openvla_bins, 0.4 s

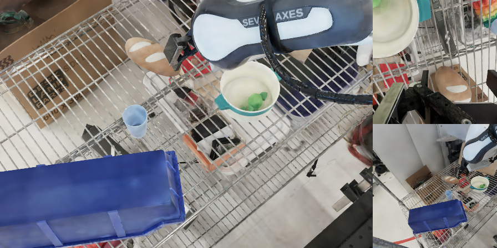R 12 -125 884, -26 39 88, -87 31 -40, 78. Camera 864, 0 -44 -90

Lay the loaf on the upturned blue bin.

112 115 140 154 112 88 245
